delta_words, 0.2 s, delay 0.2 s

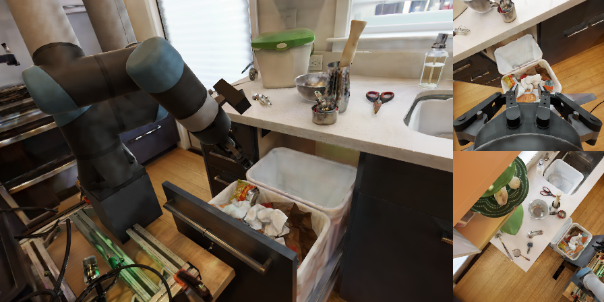R -10 297 473, 38 85 37, 44 18 -88, 46. Camera 369, -7 51 86, 99 13 0

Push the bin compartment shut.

R left 10 down 9 near 8 tipaway 2 cw 3 tipleft 3 close 1
